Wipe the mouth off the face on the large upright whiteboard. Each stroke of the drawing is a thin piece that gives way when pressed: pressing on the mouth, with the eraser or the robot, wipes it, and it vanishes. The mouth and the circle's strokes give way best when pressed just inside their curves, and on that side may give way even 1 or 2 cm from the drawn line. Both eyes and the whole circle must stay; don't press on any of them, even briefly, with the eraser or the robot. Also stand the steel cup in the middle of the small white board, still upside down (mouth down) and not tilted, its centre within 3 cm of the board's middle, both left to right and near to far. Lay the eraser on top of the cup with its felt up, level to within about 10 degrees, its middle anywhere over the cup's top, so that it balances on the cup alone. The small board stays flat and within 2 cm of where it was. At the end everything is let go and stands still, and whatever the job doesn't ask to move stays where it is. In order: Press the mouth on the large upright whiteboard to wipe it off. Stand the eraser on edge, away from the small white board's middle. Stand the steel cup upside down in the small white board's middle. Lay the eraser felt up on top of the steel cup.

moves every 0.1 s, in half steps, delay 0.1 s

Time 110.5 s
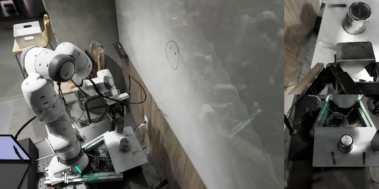C542 R467738446528583452418494443045e411597403

R526466452552508517490
R525476449554508518490
R525482449554508518490
R523486451554508518490
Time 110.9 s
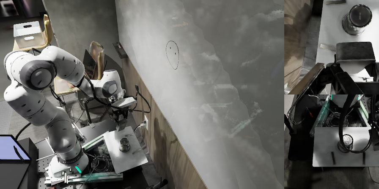C542 R472733440515595471415497448045e399596392

R518488456554508518490
R515488461554508518490
R509490464554510518490
R506492468554510518490
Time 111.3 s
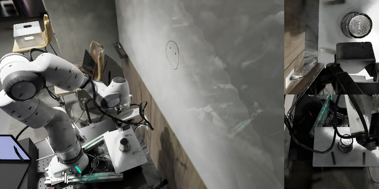C542 R477732431501600494412498453045e396597383

R500494469554510518490
R498496470554508516490e499512427
R492498469554508518490e503512430
R488496470555510520490
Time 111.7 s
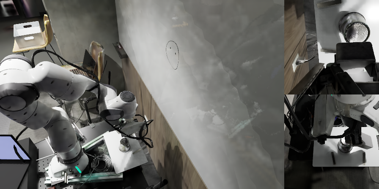C542 R479732423491598518409499459045e396597375

R485496472555510520490
R489492474555510520490
R496496476555510520490
R504500477553510521490
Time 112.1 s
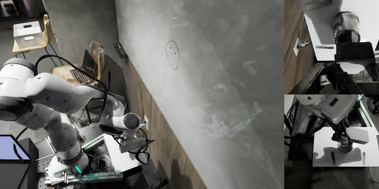C542 R476733416482589543406498465045e399598369

R511514482548508519490
R515526485542508519490
R517528491525504512490
R517534491514500508490
